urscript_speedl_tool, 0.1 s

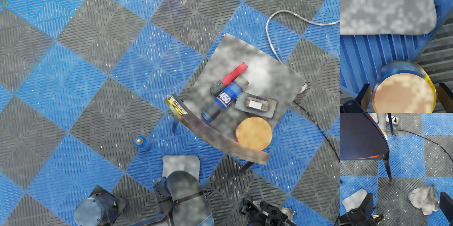R 232 1298 -76, 26 88 39, 84 -1 -54, 87. L -8 2030 -117, 1 100 0, 100 -1 -1, 87. Camera 1617, -6 98 19, 100 6 0

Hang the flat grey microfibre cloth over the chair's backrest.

speedl(in_tool([0.000, 0.000, 0.000, 0.00, 0.00, 0.00]), a=5) # right
rq_move(1) # right
speedl(in_tool([0.000, 0.001, -0.020, 0.00, 0.00, 0.00]), a=5) # left
rq_move(1) # left
